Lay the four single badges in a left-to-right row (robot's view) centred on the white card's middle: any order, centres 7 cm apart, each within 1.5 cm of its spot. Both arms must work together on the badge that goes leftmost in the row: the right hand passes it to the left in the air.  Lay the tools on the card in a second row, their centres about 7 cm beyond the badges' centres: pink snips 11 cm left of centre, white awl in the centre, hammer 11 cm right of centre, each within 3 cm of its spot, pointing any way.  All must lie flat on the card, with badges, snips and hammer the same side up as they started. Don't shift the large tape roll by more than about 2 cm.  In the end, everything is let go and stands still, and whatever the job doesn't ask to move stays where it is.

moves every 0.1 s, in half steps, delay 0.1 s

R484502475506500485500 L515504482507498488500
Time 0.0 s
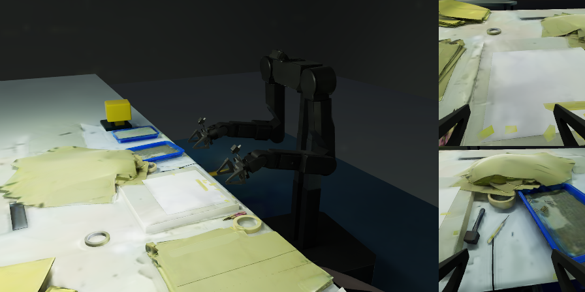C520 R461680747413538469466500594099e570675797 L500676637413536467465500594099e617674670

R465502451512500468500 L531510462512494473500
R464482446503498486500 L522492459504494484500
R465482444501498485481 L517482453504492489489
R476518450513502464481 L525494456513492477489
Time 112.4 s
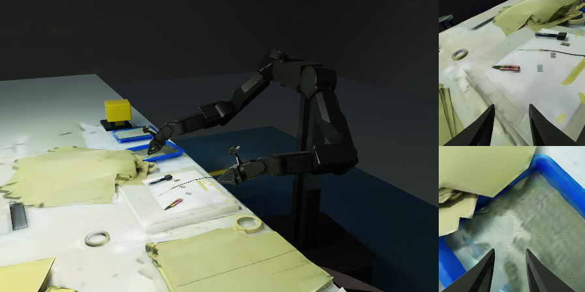C520 R405696758438578508509497600036e499643791 L498669616411542518529520594040e617640613

R484470479495498507500
R485468477495498507500
R485468477495498507500
R485468477495496507500
R485468477495498507500
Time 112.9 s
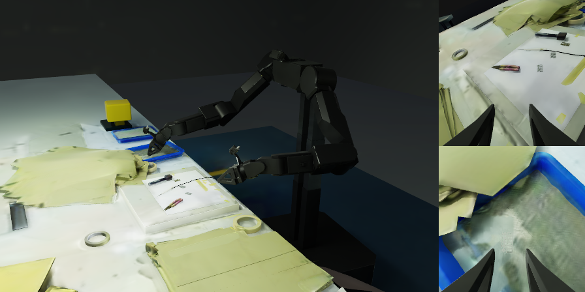C520 R405696758438578508509497600036e499643791 L498669616411542518529520594040e617640613

R487472482496498505500
R493482485
R496490492
R498494495
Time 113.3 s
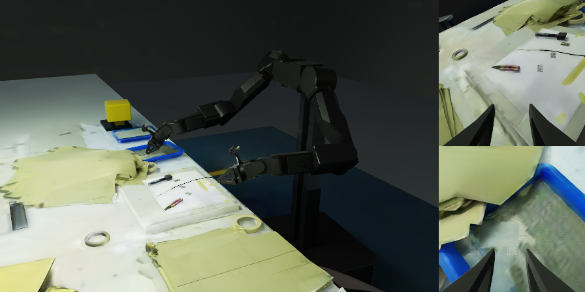C520 R404693756437577507508498600036e498642790 L498669616411542518529520594040e617640613

R499496497
hold
hold
hold
hold
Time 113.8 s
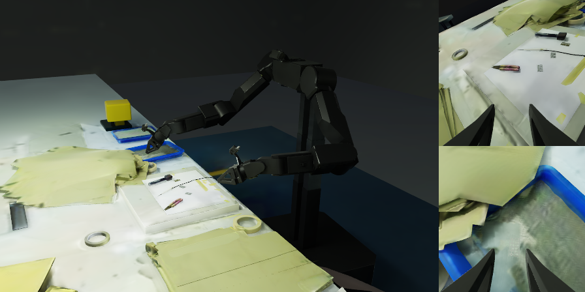C520 R403693756436577506508499600036e498642790 L498669616411542518529520594040e617640613

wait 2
R499512504500504500500
R499524508500508500500
R504526506499508497500
R507530511501506496500
R503530514501506496500
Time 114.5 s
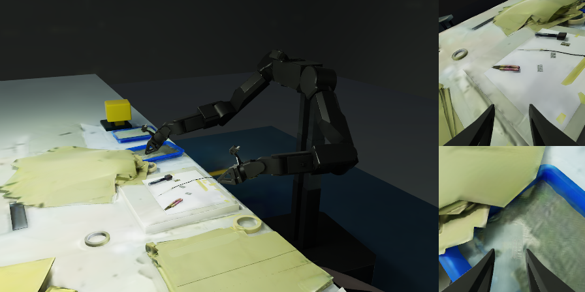C520 R403694755435576507511500599036e498642788 L498669616411542518529520594040e617640613

R507528511501504496500
R505522508
R504522508
R507526509501504496500
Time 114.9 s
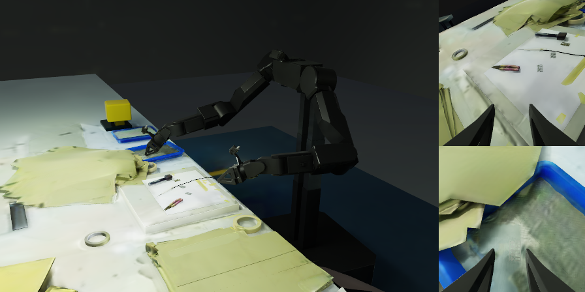C520 R402696756435575508512500599036e498643787 L498669616411542518529520594040e617640613

R507528509502504494500
R506522507
R504518508
R504516508
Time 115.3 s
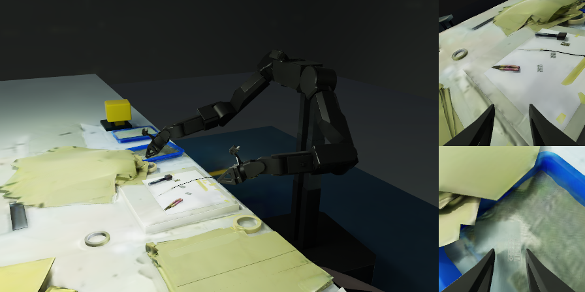C520 R403699756436576509513500599036e498643786 L498669616411542518529520594040e617640613

R504516506
R504514506501502498473
R504512506501502498473
R504510506501502498486
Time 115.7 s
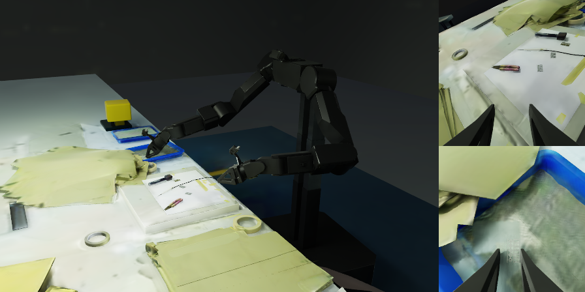C520 R403700756436576509513500599019e498643786 L498669616411542518529520594040e617640613

R504512506
R505512504
R504510506
R505510504501500498505
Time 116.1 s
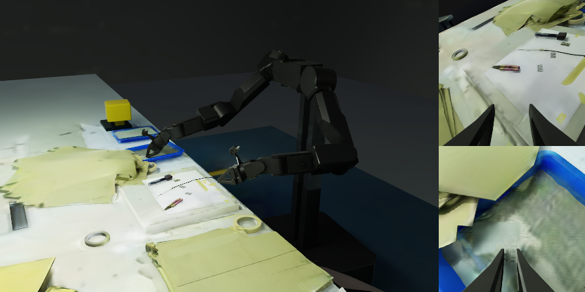C520 R402700756435576509513500599014e498643786 L498669616411542518529520594040e617640613

R504510506
R503506503
R503504503
R503504503
R501504503
R503504503
R503504503
R501504503
R501504503
R503504503
R501504503
R501502503
R512478502 L492496516495510502500
R523454502502496501500 L483494530487520506500
R526432493504486512500 L476490531485522507500
R521412482506482519500 L471482527488520508500
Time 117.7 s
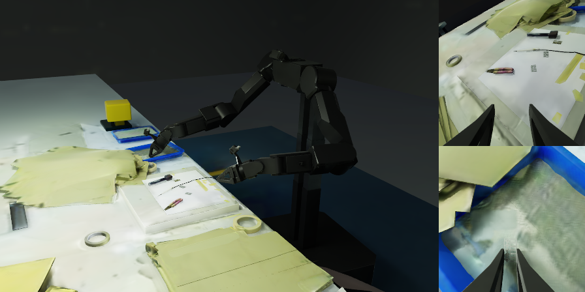C520 R408699757439579509514499599014e500645789 L497669621412541524537525590040e616639613

R509418471502484518500 L479488518492512505500
R514426456502478522500 L480492518492512505500
R529432455508474524500 L479492528487518506500
R528450470506480517500 L479490522492514505500
